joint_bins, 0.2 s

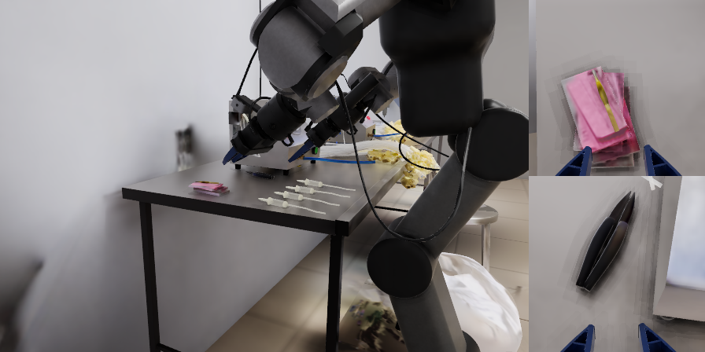R joints -30 -45 71 -128 13 77 -9, 350 -94 60, 72 13 -68, 15 -99 -3, 26. L joints -33 55 -66 -125 -9 69 9, 414 146 87, 78 -10 -62, -14 -99 0, 30. Camera -117 952 265, 47 -86 -22, -88 -48 0

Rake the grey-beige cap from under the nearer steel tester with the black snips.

122 144 125 140 120 140 126 64 128 128 128 128 128 128 128 78
